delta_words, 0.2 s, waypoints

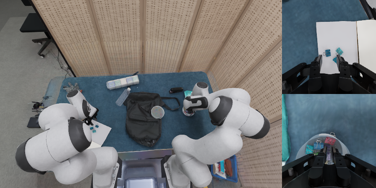R 410 1120 504, 4 99 -11, -12 -10 -99, 12. L -357 1053 385, 13 98 -16, -46 -9 -88, 34. Camera 1160, 0 86 51, 100 0 0

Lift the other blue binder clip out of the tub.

R down 3 tipaway 0 open 1 L left 1 tipaway 0 close 1
